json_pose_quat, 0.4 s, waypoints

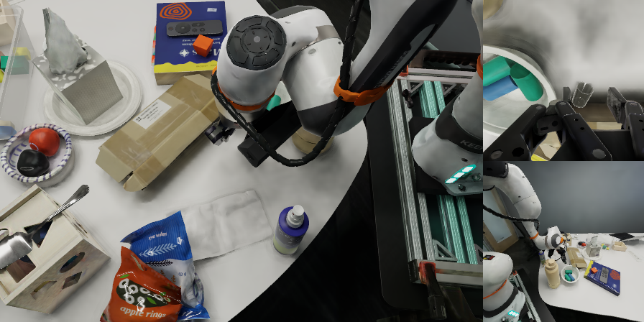R 443 -1 79, 14 -24 -96, 65 75 -10, 45. Camera 385 403 727, 4 -46 -89, -99 -10 0
{"arm": {"position": [0.443, -0.001, 0.079], "rotation": [0.106, 0.341, 0.930, -0.091], "gripper": 0.045}}

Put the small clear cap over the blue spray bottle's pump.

{"arm": {"position": [0.450, -0.004, 0.055], "rotation": [0.170, 0.363, 0.904, -0.149]}}
